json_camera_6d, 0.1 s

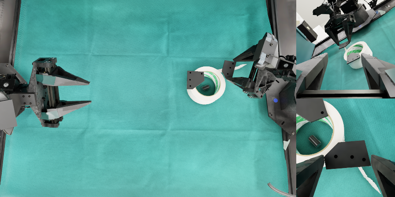R 251 -86 770, -65 -12 75, 37 -91 18, 59. L -141 -11 581, 100 2 2, -3 92 39, 40. Camera 814, 2 -20 -98
{"right": {"position": [0.251, -0.086, 0.770], "rotation": [-0.665, -0.397, -0.632, 0.373, -0.910, 0.180], "gripper": 0.059}, "left": {"position": [-0.141, -0.011, 0.581], "rotation": [0.011, 0.388, -0.921, -0.028, 0.921, 0.388], "gripper": 0.040}}

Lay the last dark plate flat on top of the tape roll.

{"right": {"position": [0.233, -0.069, 0.759], "rotation": [-0.668, -0.337, -0.664, 0.284, -0.940, 0.192], "gripper": 0.019}, "left": {"position": [-0.141, -0.011, 0.581], "rotation": [0.010, 0.390, -0.921, -0.028, 0.921, 0.389], "gripper": 0.040}}
